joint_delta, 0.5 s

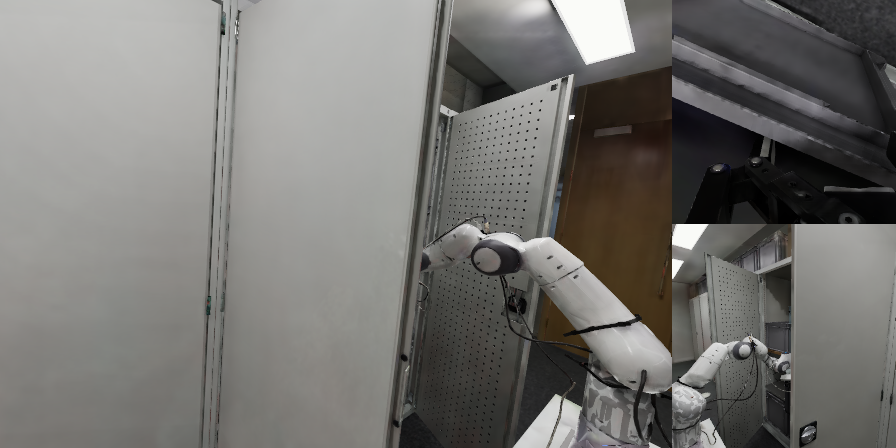R joints 13 45 -12 -87 10 146 -29, 778 38 306, 27 -4 -96, -43 89 -16, 86. Camera -48 903 835, 80 -59 -9, -58 -81 9

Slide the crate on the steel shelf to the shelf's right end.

R438535509546517521464499
